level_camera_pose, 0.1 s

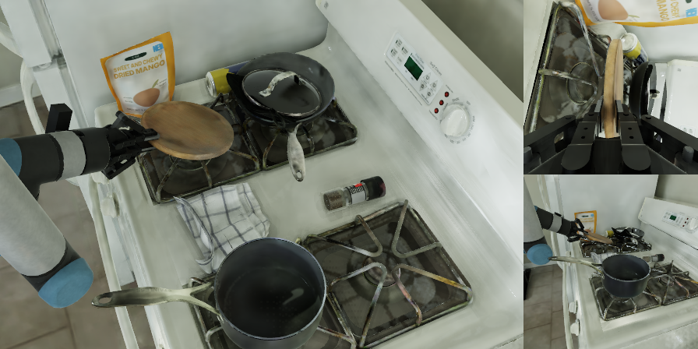R -208 758 664, 62 49 61, 36 -87 34, 13. Camera 866, 0 79 61, 100 0 0
R448689416562549561536413534013

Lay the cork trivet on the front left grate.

R447694415562550561536413534000
